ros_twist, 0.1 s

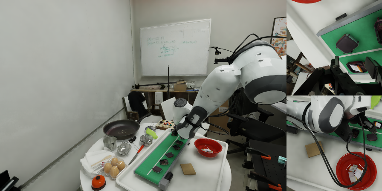R 621 -164 91, 16 -53 -83, 59 73 -35, 51. Camera 331 745 604, 53 -81 -24, -84 -54 -4

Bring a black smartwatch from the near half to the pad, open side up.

twist: {linear: {x: -0.033, y: 0.008, z: -0.022}, angular: {x: -0.18, y: -1.18, z: -0.90}}
gripper: {position: 0.051}
